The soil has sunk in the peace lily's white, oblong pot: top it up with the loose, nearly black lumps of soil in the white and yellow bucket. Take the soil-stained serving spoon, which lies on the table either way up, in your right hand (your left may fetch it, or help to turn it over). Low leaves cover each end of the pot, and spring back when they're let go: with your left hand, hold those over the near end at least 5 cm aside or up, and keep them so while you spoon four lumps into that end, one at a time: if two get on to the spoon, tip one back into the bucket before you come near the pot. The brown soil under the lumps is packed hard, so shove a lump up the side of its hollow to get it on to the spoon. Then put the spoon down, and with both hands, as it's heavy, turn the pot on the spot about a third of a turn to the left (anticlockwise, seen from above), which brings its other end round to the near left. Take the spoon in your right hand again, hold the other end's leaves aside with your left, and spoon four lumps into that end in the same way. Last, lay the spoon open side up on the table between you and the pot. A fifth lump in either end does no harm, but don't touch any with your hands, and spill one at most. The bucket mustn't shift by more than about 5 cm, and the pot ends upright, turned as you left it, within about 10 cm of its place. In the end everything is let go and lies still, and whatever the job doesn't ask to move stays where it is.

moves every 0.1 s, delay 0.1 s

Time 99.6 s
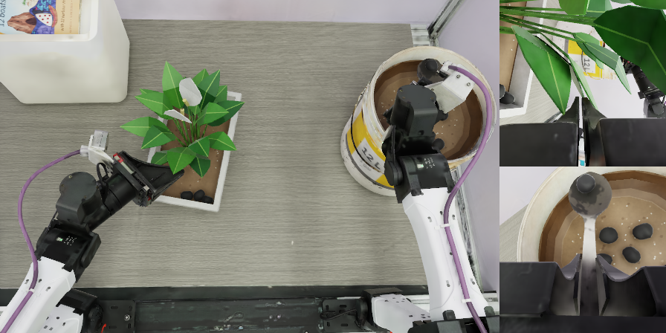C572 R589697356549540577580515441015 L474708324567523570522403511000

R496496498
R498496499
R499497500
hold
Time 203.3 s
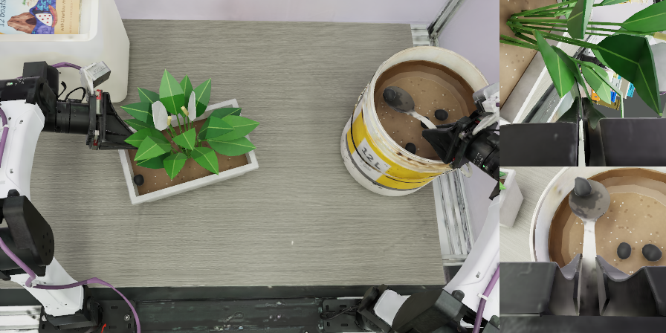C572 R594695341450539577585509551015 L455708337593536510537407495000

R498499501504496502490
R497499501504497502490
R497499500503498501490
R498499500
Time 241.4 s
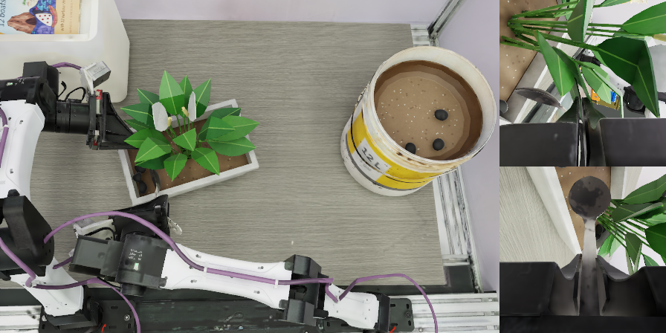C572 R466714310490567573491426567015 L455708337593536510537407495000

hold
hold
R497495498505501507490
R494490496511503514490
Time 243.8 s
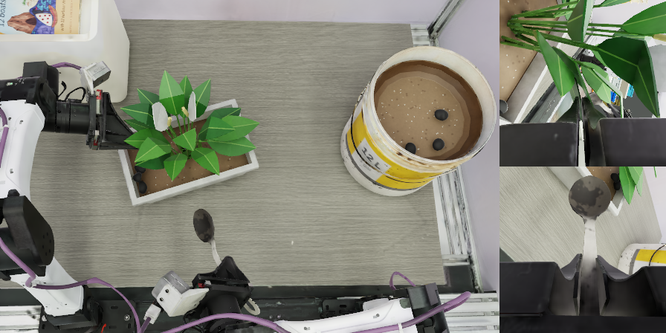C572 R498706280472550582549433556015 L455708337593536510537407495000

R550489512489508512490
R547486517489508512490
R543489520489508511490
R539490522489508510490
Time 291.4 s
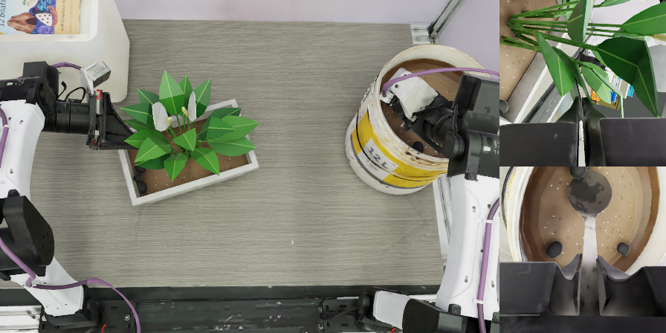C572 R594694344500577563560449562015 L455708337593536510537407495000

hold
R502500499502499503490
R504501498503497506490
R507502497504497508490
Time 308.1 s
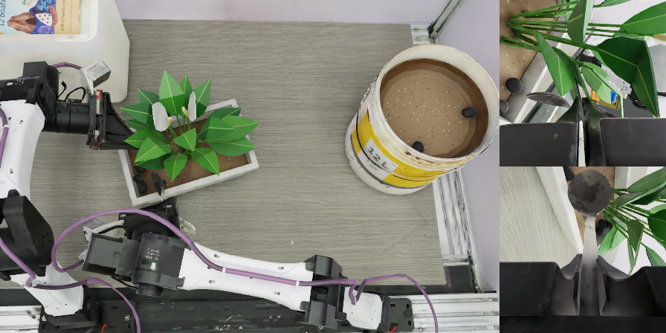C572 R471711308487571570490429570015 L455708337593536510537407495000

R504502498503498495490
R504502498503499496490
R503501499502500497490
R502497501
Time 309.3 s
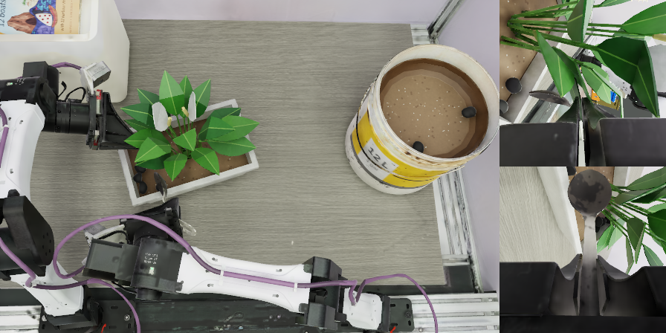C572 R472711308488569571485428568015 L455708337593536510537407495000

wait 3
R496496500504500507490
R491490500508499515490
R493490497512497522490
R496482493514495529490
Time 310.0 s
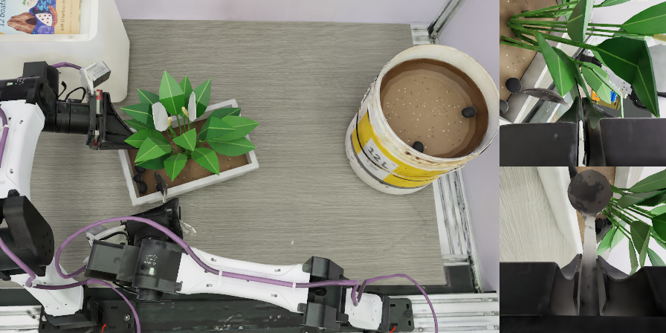C572 R472714308488567573486426566015 L455708337593536510537407495000

R494480488513492535490
R488482488511491538490
R482490488506489538490 L486504496500496499500
R479497487502488536490 L472508491500492497500
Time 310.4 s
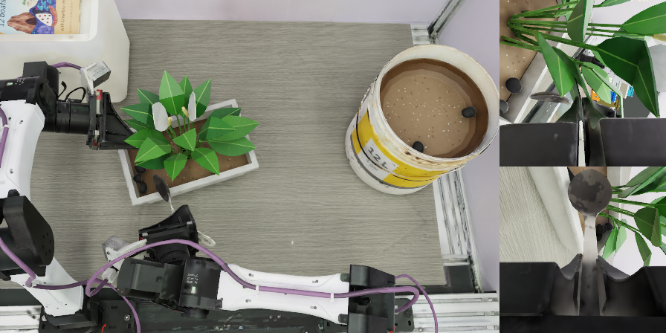C572 R476716305470556577499419558015 L455708337593536510537407495000

R479495488500488530490 L471508490500491497500
R484494483495485529490 L465507488502489497500
R491493478492483528490 L465504487504488496500
R495492479492484524490 L472503487504491497500
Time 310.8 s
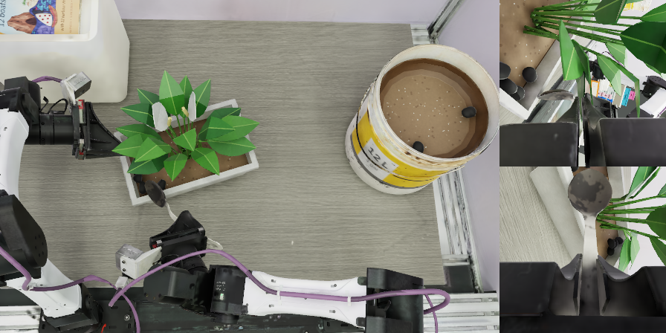C572 R476721303455548575511420559015 L446713334592536518536407501000

R500491477489482523490 L468506488503489497500
R501493476487481523490 L467508488503488497500
R503496479488483520490 L472507488502490497500
R505497479487483520490 L468508488502488498500
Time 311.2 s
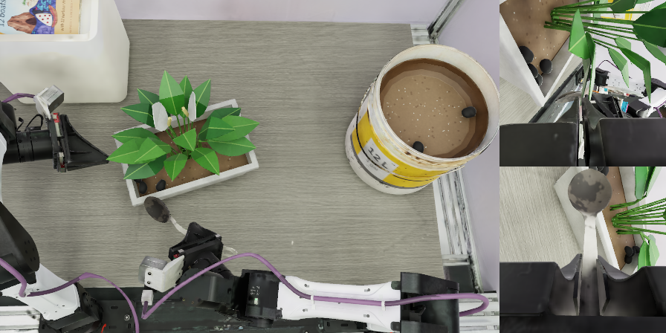C572 R480724297439548564514427567015 L436716331589534529534406504000

R502497479485482522490 L467509489503488498500
R501498480487483519490 L473509489502489498500
R501501479485481519490 L482505491502493499500
R498500478483479521490 L494501495502497499500
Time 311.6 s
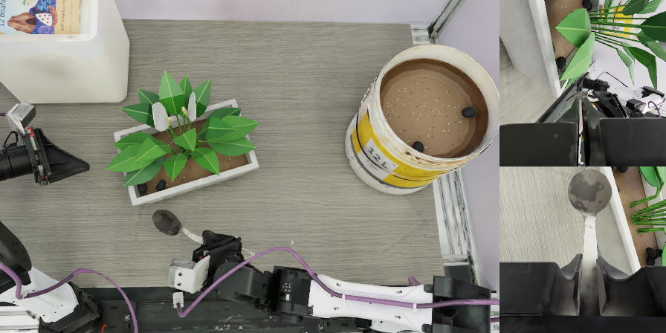C572 R486727294427547550513439578015 L425720329585532542532406508000

R499508479481477522490 L500498496
R499511480480475522490 L501498496
R494511480480473522490 L501498496
R490510480480470522490 L501498497
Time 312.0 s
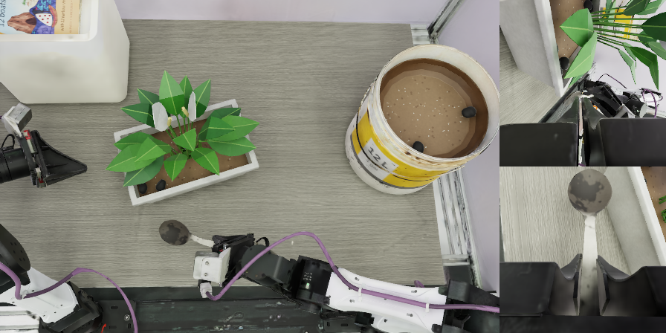C572 R490735293419547534510454588015 L425720328585532542532406507000

R489511481480469522490 L500497498
R489516482480468520490 L499498499
R491520482480468519490
R492518483482469519490
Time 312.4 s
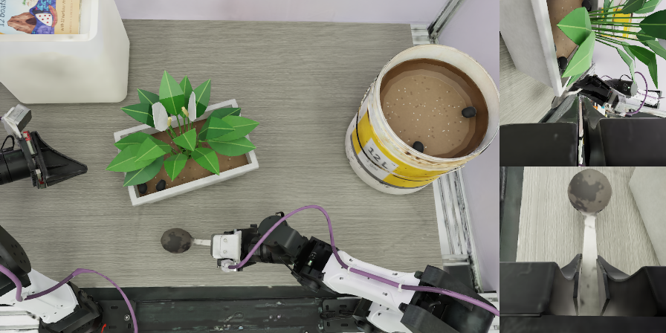C572 R491747295410543510500476597015 L425719328585531543532405505000

R492504482488474518490
R494499484491477516490
R493494487494480515490
R494498491494482513490
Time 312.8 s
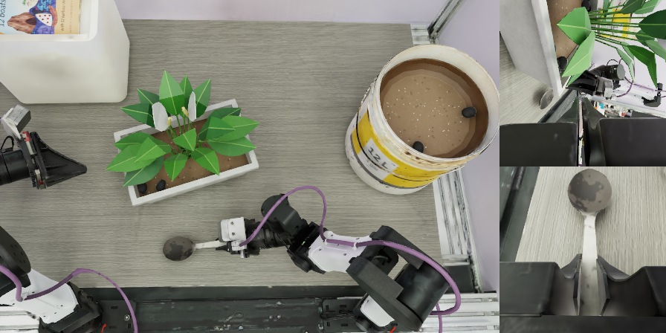C572 R491757294407536488485495599015 L425719328585531543531405506000

R495501496494485511490
R496495495496487511490
R496492494499490510490
R498494493500493507490
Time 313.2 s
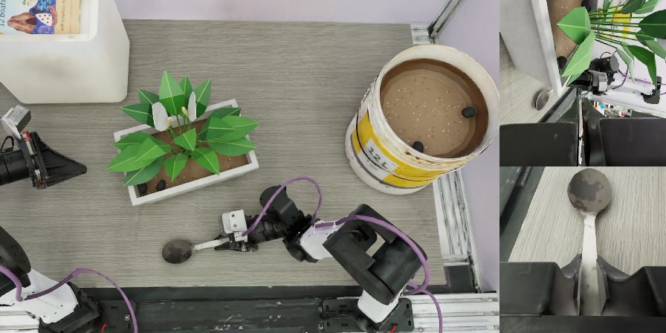C572 R490761296407532482481500598015 L425719328585531543531405506000

R499497493501494505490
R500498493500495504490
R500501493500495504490
R501503492499495503490
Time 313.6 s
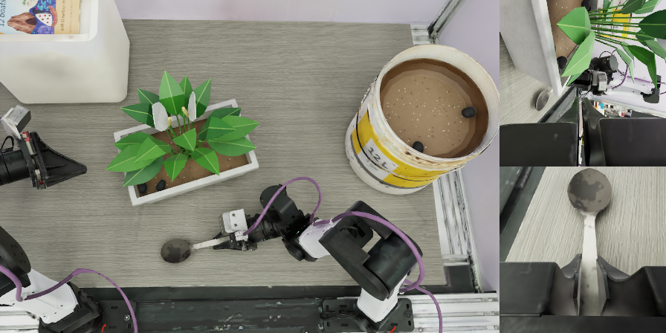C572 R489761296407530481480499598015 L425719328585531543531405506000

R502506491498495502490
R503506491497496501490
R504506490497496500490
R505506490497496500490
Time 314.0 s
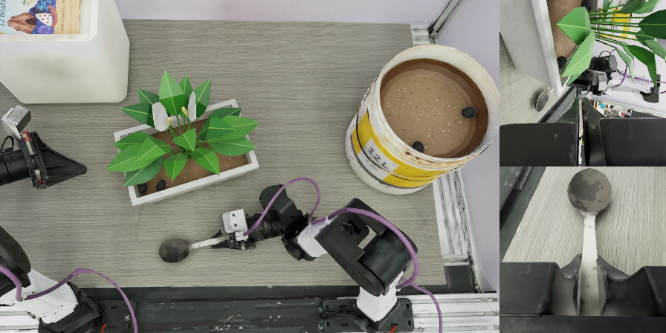C572 R488761296406528480479497598015 L425719328585531543531405506000

R506506490497496500490
R506506490497496499490
R506506490497497499490
R506506490497497499490
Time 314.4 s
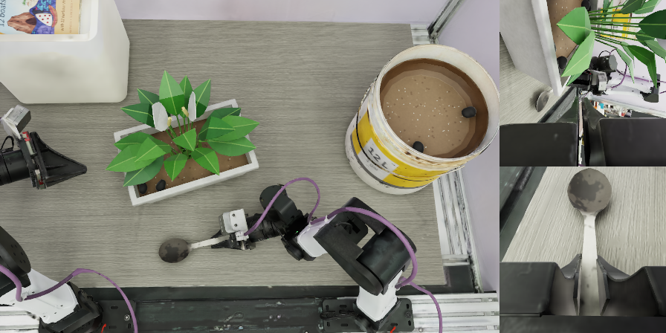C572 R488761296406528480479497598015 L425719328585531543531405506000

R506506490497497499490
R505506491497497499490
R505506491497498498490
R504505493498499498490
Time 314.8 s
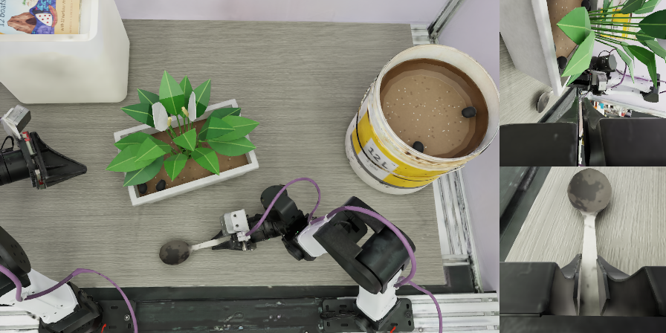C572 R489761295406526478477498597015 L425719328585531543531405506000

R503505496
R503504499
R502504500
R502504500
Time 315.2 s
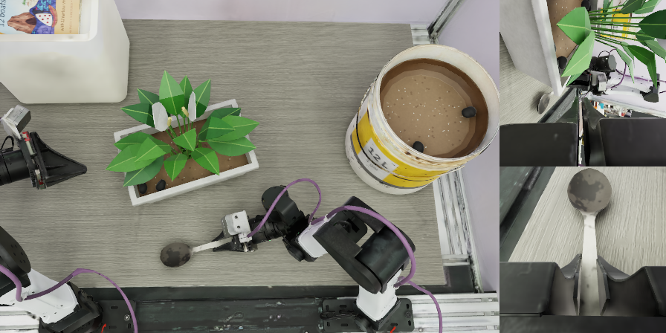C572 R489761295406526477476498597015 L425719328585531543531405506000

R502504499
R502504500
R502504500
R502504500
R502504500
R502504500
R502504500
R502504500499501498524 L500500500500500500540
R502504500499501498524 L500500500500500500540
R502504500499501498522 L500500500500500500540
R502504499 L500500500500500500523
R502504499 L500500500500500500518
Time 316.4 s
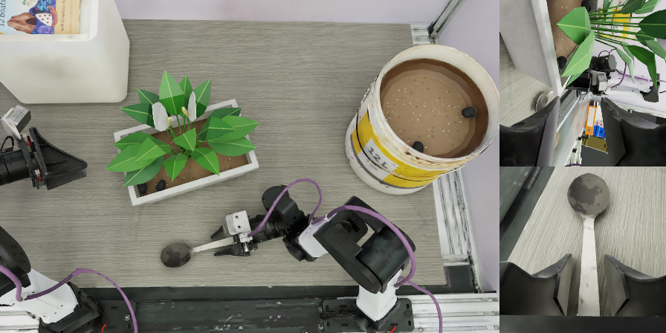C572 R489761295406526477476497597038 L425719328585531543531405506046

R502504499 L500500500500500500510
R502504499
R502504498
R502504498
R505489501498502497500
R508475503499504496500
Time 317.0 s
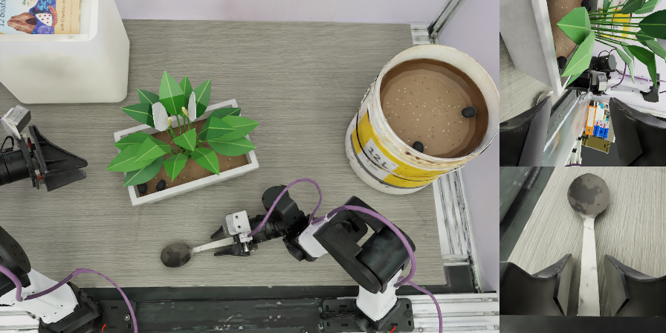C572 R489761295406526477476498597038 L425719328585531543531405506059

R510467504499505496500
R510456511502508498500
R509447521505510501500
R508445524507511503500
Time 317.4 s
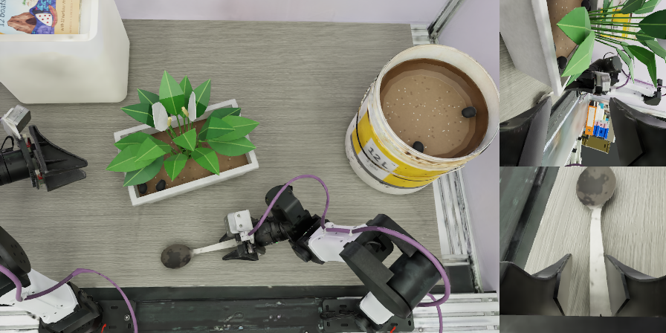C572 R496756293409536481482507598038 L425719328585531543531405506059

R510442527509512503523
R510444528509512502523
R508444529509512502517
R502449527510509505500
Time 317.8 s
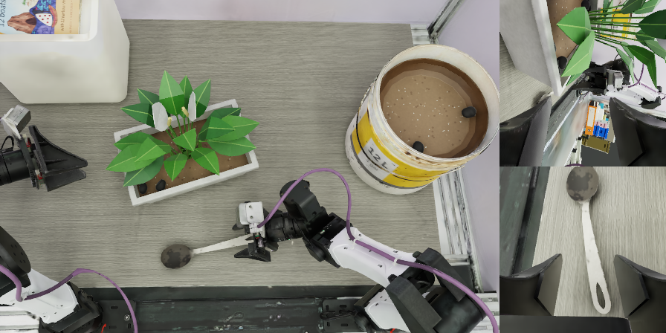C572 R502748296409541491493508599060 L425719328585531543531405506059

R500453525510507505500
R499457523510506505500
R498455525511506506500
R496451526513506508500
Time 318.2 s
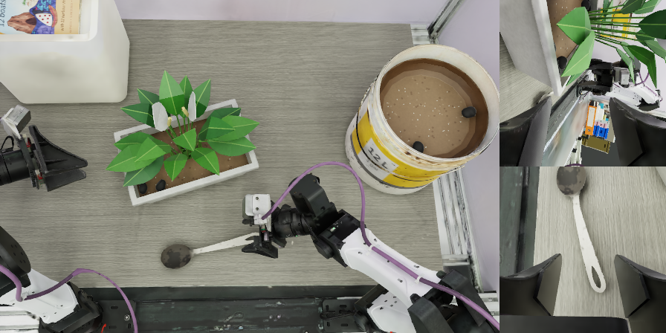C572 R506745299412547497502510599060 L425719328585531543531405506059

R494452525514505509500
R493453524514504509500
R492454524514503509500
R491453525514503510500
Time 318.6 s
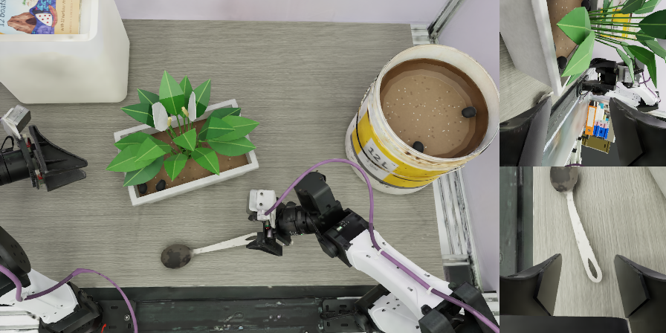C572 R509742300413549501507510599060 L425719328585531543531405506059

R491452525514503510500
R490453524515502511500
R488455522515501511500
R487457521515501511500
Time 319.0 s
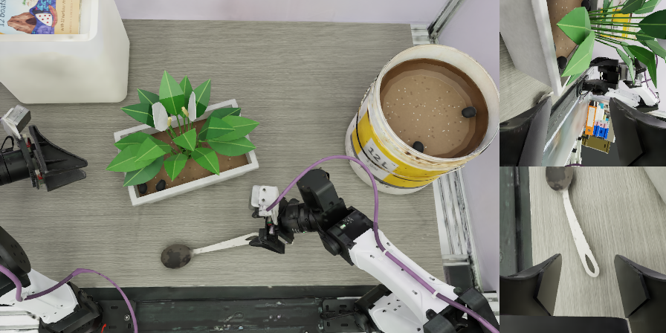C572 R510741301414551503510511599060 L425719328585531543531405506059

R486457521515500511500
R485457521516500512500
R484456521516500512500
R485460520515500512500
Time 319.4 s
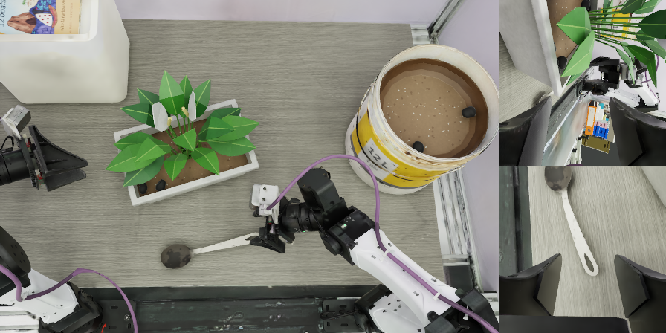C572 R510739302414550504511510599060 L425719328585531543531405506059

R488469516512500510500
R491481512508500507500
R494490507505499505500
R496493504503499503500
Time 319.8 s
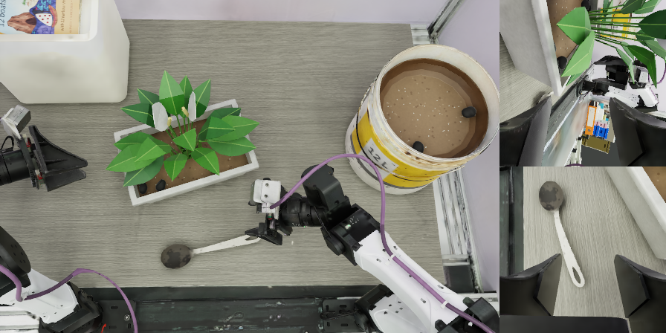C572 R508731306410543510511500599060 L425719328585531543531405506059

R497496503
R498498500
hold
R499502498
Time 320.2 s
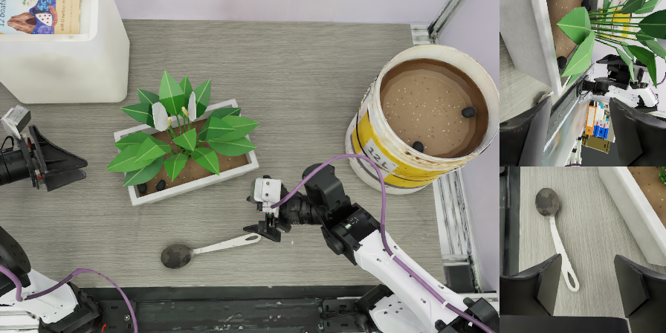C572 R507729307409541511510497599060 L425719328585531543531405506059

R500502498
R500503499
R500503499
R500502499
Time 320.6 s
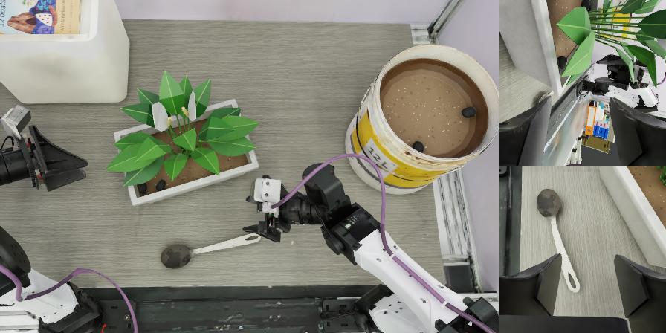C572 R507729307409541510510498599060 L425719328585531543531405506059

hold
hold
hold
hold
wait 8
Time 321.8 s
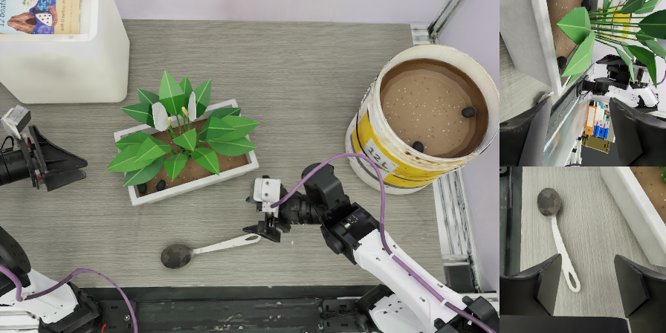C572 R507730307409541509510499600060 L425719328585531543531405506059

hold
hold
hold
hold
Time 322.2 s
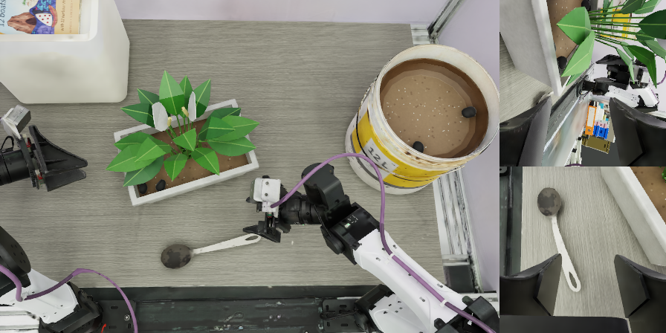C572 R507730307409541509510499600060 L425719328585531543531405506059

done
